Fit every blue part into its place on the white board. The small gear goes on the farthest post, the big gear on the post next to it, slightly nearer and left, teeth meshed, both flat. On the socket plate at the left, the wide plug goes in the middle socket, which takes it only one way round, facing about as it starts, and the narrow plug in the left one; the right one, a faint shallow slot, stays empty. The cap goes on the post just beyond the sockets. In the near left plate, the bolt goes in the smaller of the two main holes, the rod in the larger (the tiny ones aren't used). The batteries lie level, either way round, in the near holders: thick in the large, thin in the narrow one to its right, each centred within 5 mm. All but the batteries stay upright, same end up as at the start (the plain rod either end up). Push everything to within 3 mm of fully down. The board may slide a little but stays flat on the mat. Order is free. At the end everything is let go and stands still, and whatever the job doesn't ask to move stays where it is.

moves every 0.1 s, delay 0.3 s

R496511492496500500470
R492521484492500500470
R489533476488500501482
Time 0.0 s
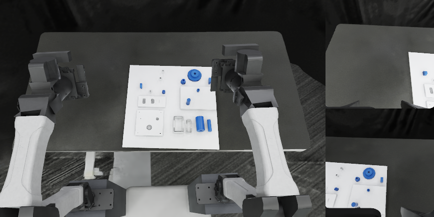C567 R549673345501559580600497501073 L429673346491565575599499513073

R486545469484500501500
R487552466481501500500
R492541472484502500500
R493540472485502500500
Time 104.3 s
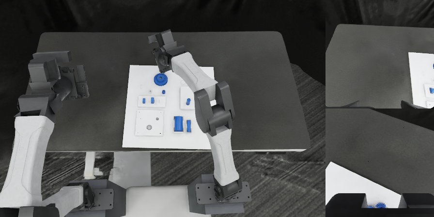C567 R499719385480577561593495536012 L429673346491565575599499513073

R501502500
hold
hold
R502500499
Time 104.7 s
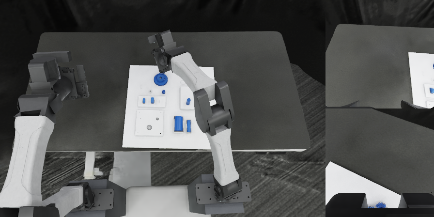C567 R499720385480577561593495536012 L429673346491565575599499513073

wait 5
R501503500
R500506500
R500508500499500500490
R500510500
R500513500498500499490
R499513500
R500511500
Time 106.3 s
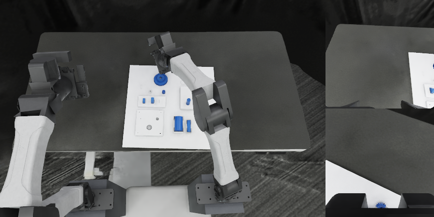C567 R499723385481578560593495536012 L429673346491565575599499513073

R500504499
R500504499
R500504499
R500504499
R500504499
R500503499
R500503499
R500503499
R500503499
R500503499
R500503499
R500503499
R500503499
R500503499
R500503499
R500503499
R500503499
R500500500
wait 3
R500500500500500500520
R500499500500500500520
R500499500500500500519
R499496499
R499479498
R500462498
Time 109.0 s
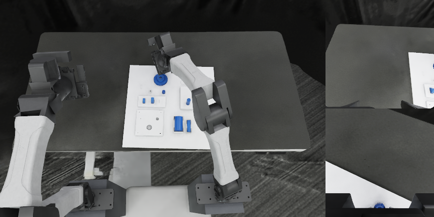C567 R500724386482578560593494536032 L429673346491565575599499513073

R508457493499502500500
R515456490500504501500
R527464482499506500494
R535463477500508501494
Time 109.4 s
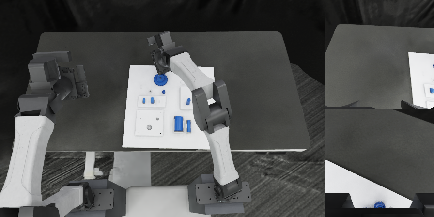C567 R500722385482579558593494536032 L429673346491565575599499513073

R535462481502508501500
R537464485503509502500
R537468487504509502500
R535471486504509502500
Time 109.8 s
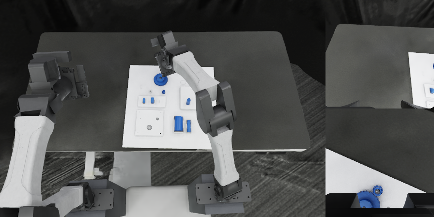C567 R505719377486584553594494534024 L429673346491565575599499513073

R536473486505509502500
R536473487506510502500
R535474488507509502500
R532474493508509502500
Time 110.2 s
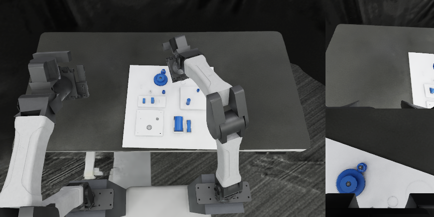C567 R516718369491587548596495527025 L429673346491565575599499513073

R528475498509508502500
R523476501509507502500
R520477503509506502500
R516477505510505502500
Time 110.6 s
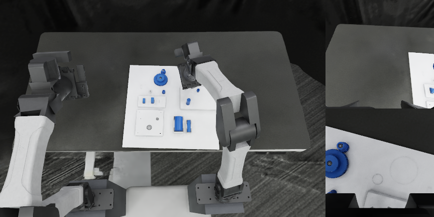C567 R526718361496589545598495520025 L429673346491565575599499513073

R513477506510503502500
R511478507511502502500
R511480508510502502500
R511480509510502502500
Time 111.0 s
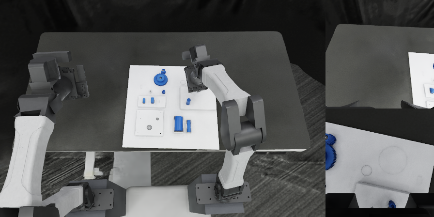C567 R531719358498590544599495516025 L429673346491565575599499513073

R511480509510501501500
R512480508510501501500
R511480508510501501500
R509480509509501500500
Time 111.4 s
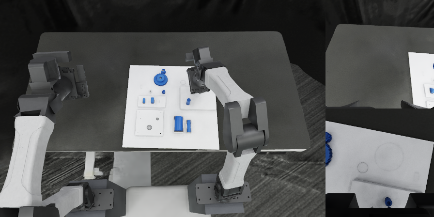C567 R533719357497590544599496515025 L429673346491565575599499513073

R505477512510500501500
R503476513511500501500
R503476513511500501500
R503476513511500501500
